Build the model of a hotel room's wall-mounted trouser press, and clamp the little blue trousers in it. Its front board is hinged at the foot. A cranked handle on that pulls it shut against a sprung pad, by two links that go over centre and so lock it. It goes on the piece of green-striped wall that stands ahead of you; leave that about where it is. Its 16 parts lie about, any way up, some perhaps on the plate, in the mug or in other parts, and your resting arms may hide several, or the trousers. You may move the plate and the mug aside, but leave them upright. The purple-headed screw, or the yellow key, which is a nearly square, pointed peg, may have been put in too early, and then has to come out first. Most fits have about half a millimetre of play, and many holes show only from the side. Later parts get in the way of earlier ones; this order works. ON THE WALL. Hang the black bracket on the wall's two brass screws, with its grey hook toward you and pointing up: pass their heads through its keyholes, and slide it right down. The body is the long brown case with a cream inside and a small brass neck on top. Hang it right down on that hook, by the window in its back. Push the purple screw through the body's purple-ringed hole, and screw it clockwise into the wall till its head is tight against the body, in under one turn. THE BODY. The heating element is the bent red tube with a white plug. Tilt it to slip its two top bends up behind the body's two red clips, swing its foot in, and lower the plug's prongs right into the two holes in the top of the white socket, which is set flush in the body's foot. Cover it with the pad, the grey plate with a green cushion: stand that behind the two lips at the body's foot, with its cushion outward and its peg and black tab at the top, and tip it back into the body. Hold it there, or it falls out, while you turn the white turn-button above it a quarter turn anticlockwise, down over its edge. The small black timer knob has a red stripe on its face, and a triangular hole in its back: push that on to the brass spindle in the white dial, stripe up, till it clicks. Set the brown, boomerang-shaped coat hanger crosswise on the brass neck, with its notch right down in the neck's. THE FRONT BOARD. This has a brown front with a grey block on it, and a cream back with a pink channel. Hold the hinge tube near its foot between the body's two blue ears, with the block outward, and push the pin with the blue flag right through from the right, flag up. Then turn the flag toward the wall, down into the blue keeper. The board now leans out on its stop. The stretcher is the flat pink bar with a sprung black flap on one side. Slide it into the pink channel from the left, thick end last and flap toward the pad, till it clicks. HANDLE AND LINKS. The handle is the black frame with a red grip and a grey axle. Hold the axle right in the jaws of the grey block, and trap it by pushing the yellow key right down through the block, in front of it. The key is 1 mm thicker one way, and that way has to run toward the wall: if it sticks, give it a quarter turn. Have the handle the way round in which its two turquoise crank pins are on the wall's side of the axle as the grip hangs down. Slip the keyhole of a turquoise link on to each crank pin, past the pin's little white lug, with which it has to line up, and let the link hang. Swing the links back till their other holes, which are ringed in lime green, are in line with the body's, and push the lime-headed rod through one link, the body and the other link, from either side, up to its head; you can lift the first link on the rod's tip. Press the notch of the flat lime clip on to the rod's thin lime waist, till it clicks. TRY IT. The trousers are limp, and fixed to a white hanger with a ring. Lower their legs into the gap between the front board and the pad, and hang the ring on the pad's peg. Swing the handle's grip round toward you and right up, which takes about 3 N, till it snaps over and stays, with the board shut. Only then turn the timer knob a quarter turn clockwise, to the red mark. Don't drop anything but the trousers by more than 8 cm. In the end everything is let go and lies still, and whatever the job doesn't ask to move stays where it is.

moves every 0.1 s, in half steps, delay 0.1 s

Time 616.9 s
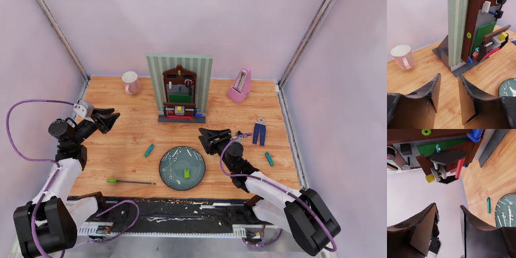C560 R514685352459520589503598480039 L429665365561496579579500439029

R584560467454512465500
R580542471454510467500
R563520478465508476500
R569512478465508476500
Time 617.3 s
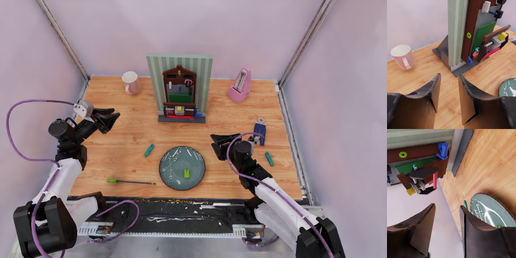C560 R528692348472542586516591461039 L429665365561496579579500439029

R573520472460508472500
R587518473456510468500
R595510475456514466500
R592516471454512467540
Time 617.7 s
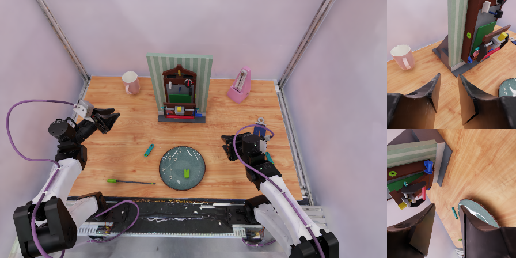C560 R540693346484558580524581446039 L429665365561496579579500439029

R592520469452512467540
R594526469452512465536
R596520470454512465509
R601516472456514464505
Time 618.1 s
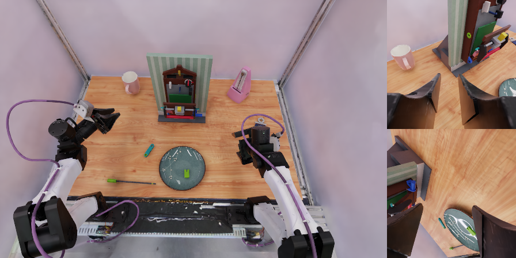C560 R553695344500575566530562428082 L429665365561496579579500439029

R605514474456516462500
R607514476458518462500
R609516476458518460500
R581510477470514472500
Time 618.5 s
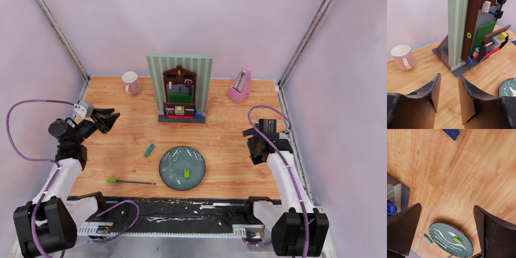C560 R566699343517586548533540415085 L429665365561496579579500439029

R583510477470514472500
R585512479470514470500
R579510485474514473500
R581520485474514473500
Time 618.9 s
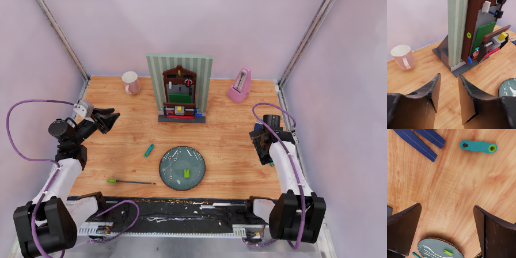C560 R577702341530590533532523408085 L429665365561496579579500439029

R575522486479512475500
R576522490481512475500
R570518496485512477500
R558514499491510480500
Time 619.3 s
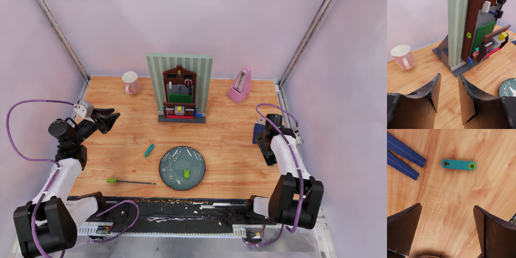C560 R585708339539590520530508405085 L429665365561496579579500439029

R548512499495508484500
R542510500497508486500
R536512496497508490500
R531516490495508490500
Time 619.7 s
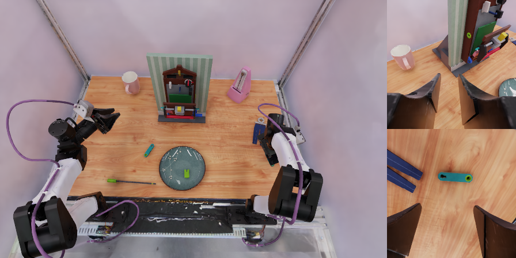C560 R590710340544588518529505405085 L429665365561496579579500439029

R529518486494508492500
R527522482492506492500
R527524480492508492500
R523518479492508492500
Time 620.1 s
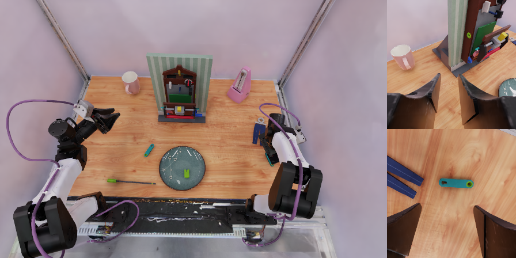C560 R592712341545587518529504404085 L429665365561496579579500439029

R519512479494508494500
R517508481494506494500
R517506479494506494500
R515508479494506494500
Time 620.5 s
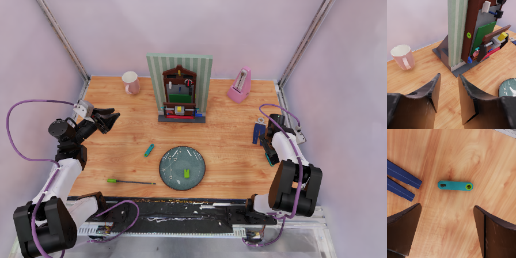C560 R593713342546587517529504404085 L429665365561496579579500439029

R515508477494508496500
R513506479494506496500
R509504487496506498500
R504502492
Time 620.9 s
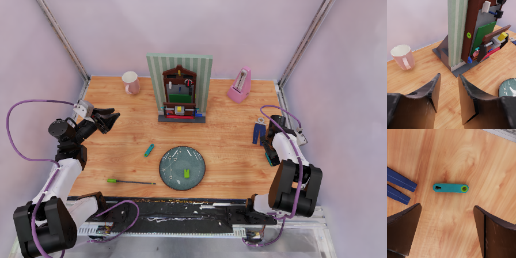C560 R595714340548587515527501404085 L429665365561496579579500439029

R500502494
R498502496
R498502496
R498502496
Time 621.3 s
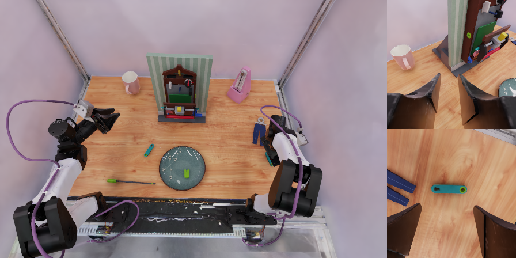C560 R595714339548586514527500404085 L429665365561496579579500439029

hold
hold
hold
hold
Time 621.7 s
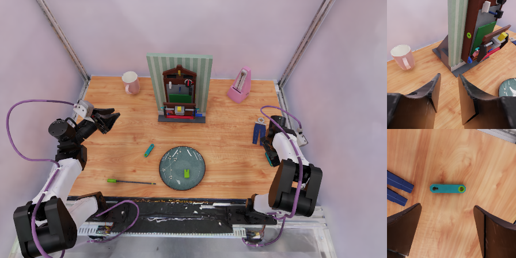C560 R595714339548587513526500403085 L429665365561496579579500439029

hold
R504520504
R510536503
R512548505
R513546509504500500500
R511532519508498498500
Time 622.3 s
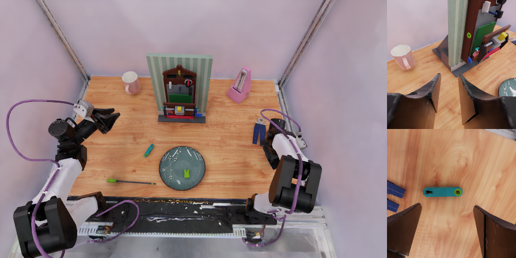C560 R596719337548587509524497403085 L429665365561496579579500439029

R511524523510496497500
R507514522508496498500
R507512518508496498500
R507512516506496500500
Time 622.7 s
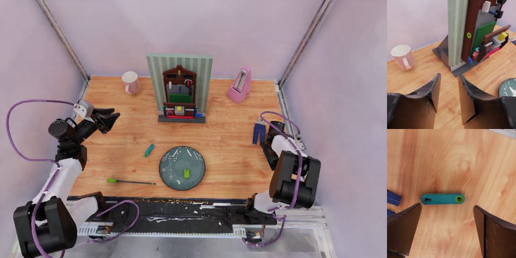C560 R597723338548587510523498403085 L429665365561496579579500439029

R507516514504496500500
R507518512504494500500
R505518514504494500500
R503514510504494500500
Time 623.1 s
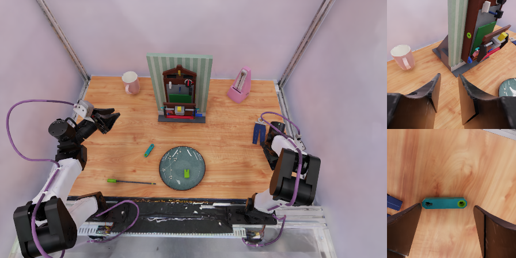C560 R598725338549587510522499403085 L429665365561496579579500439029

R501506512504494500500
R501500512504494500500
R499500510502494500500
R498502508502494500500
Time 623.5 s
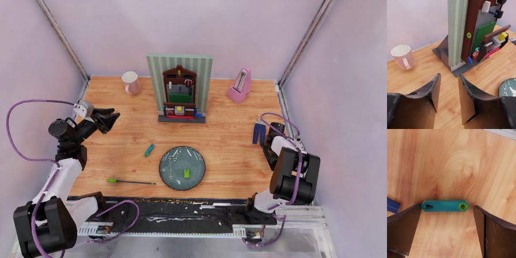C560 R599727338549587511522499403085 L429665365561496579579500439029

R498500508502494500500
R498500508
R498500506
R498500504
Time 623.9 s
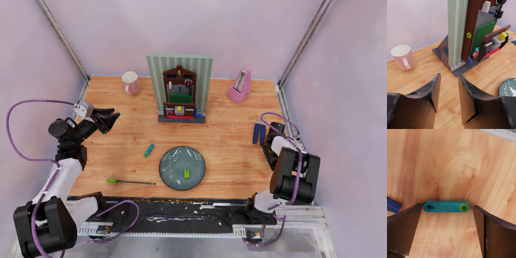C560 R599727339549586512524500403085 L429665365561496579579500439029

R496502502
R496502502
R496502500
hold
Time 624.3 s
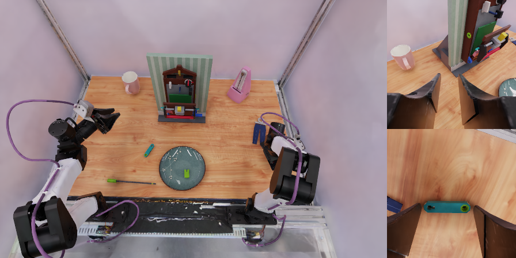C560 R599727339549586513525500403085 L429665365561496579579500439029

hold
hold
hold
R500500500500500500460
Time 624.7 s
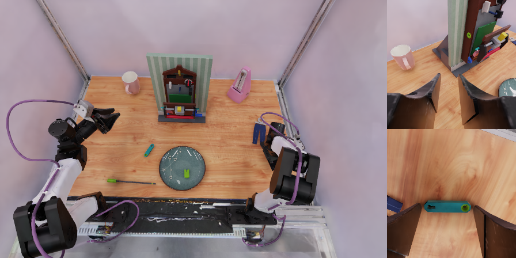C560 R599727339549586513525500403085 L429665365561496579579500439029

R500500500500500500460
R500500500500500500460
R500500500500502500460
R500500500500502500460
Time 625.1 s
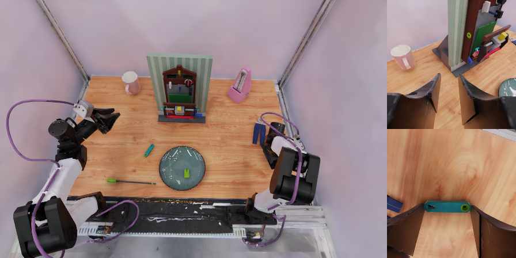C560 R599727339549586513525500403074 L429665365561496579579500439029

R500500500500502500460
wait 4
R500478500
R500458500
R500436500
R502416504
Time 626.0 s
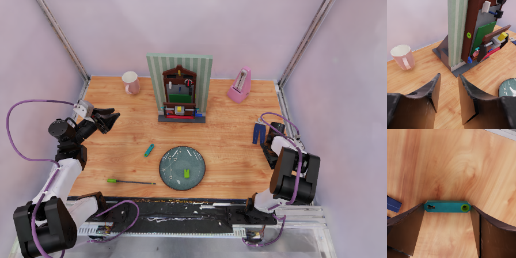C560 R599726338548587511525498403074 L429665365561496579579500439029

R495396516508498504490
R485390521509498510490
R462390528507496526490
R442396529506494538490
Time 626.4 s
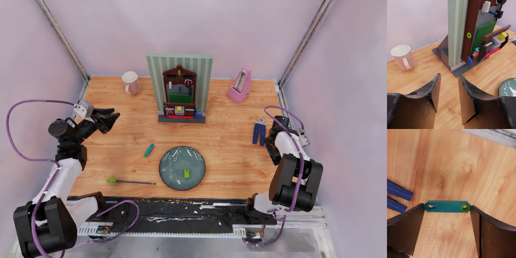C560 R598715340546588512525501403074 L429665365561496579579500439029

R428410530507494550490
R421428527505496556490
R415450525503494560490
R412462529504494562490
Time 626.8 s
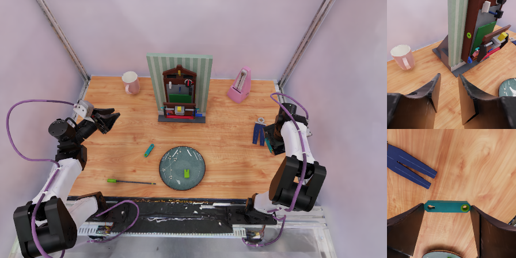C560 R590702347528594518526510404074 L429665365561496579579500439029

R412464531506494562490
R414460537508494562490
R412460541510494562490
R410460545512494561490
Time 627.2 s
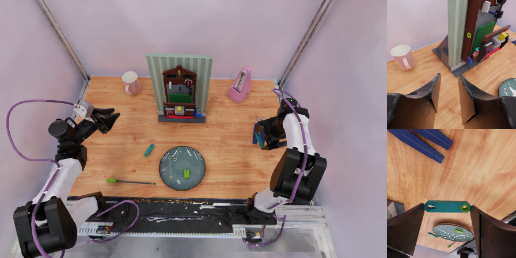C560 R579700352501598518525517405074 L429665365561496579579500439029

R410460545512494561490
R411458547514494561490
R411456549514494561490
R407454549516494563490
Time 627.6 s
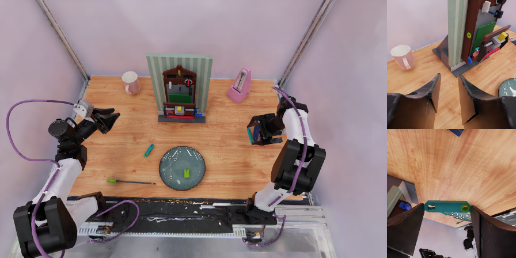C560 R569699357475595520520525405074 L429665365561496579579500439029

R403454552516492563490
R397452554518492563490
R393450558520492563490
R393446560522492565490
